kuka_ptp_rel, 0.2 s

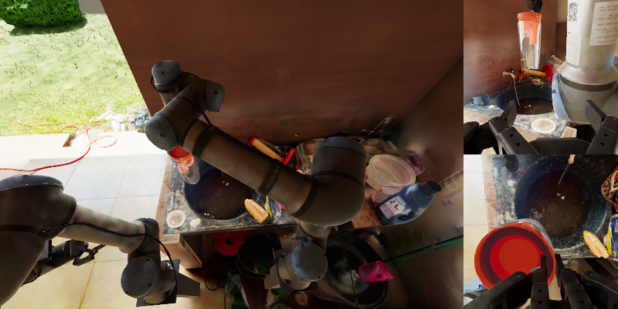R joints -30 -100 -64 -106 88 59, 394 103 431, 2 -3 -100, 1 -100 3, 12. L joints 13 -106 -118 -137 76 179, 159 481 213, 44 -90 1, -90 -44 0, 87. Camera -88 -27 972, 62 -3 -78, -7 -100 -2

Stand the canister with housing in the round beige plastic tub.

R: GRIP(0.0)
L: PTP_REL {A1 5.27, A2 -0.13, A3 0.07, A4 0.41, A5 3.43, A6 -0.17}
L: GRIP(87.6)
